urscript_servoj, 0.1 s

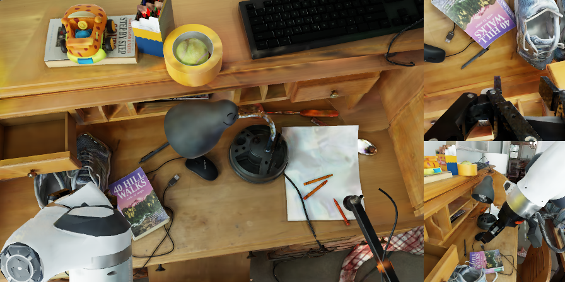R joints 2 -5 15 -151 -72 170 97, 463 180 250, 51 -3 -86, 17 98 7, 49. Camera 244 -69 1115, 36 -1 -93, -4 -100 0
servoj([0.0300, -0.0822, 0.2678, -2.6416, -1.2616, 2.9758, 1.6993])
rq_move(113)

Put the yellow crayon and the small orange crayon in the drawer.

servoj([0.0107, -0.1441, 0.2103, -2.7187, -1.1466, 2.9819, 1.5760])
rq_move(112)
